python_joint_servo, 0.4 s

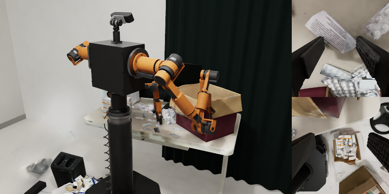R joints 122 -66 -83 -117 30 134 9, 374 -404 215, 25 1 -97, -1 -100 -1, 73. L joints -114 -104 149 -69 -10 86 151, 475 38 19, 12 -7 -99, 51 86 0, 49. Camera -1033 -1088 918, 72 61 -34, 64 -76 0
right.servo_j([2.133, -1.152, -1.454, -2.037, 0.529, 2.345, 0.151])
right.gripper.move(0.073)
left.servo_j([-1.992, -1.812, 2.609, -1.213, -0.176, 1.509, 2.628])
left.gripper.move(0.049)

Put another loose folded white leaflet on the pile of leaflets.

left.servo_j([-2.104, -1.901, 2.596, -0.974, -0.291, 1.534, 2.498])
left.gripper.move(0.051)
